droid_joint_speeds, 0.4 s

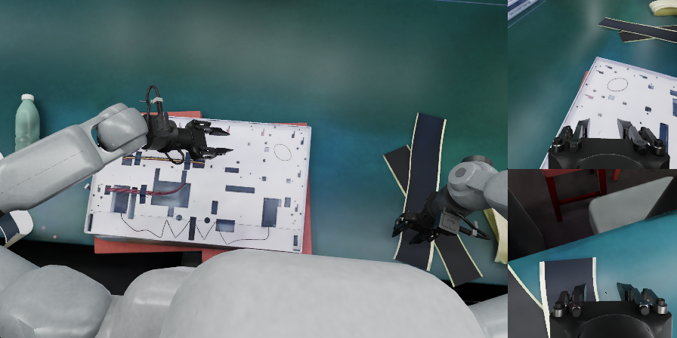R joints 65 29 -154 106 -26 36 -26, 200 -392 44, -31 10 -94, 29 96 1, 48. L joints 13 -23 46 -112 -43 24 27, 390 89 150, 21 -69 -69, -95 -30 1, 42. Camera 115 -2 1073, 22 2 -97, 9 -100 0

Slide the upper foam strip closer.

[0.02, -0.03, -0.04, 0.00, -0.14, 0.03, 0.04, 0.46, 0.00, -0.04, 0.00, -0.01, 0.00, 0.04, -0.03, 0.51]
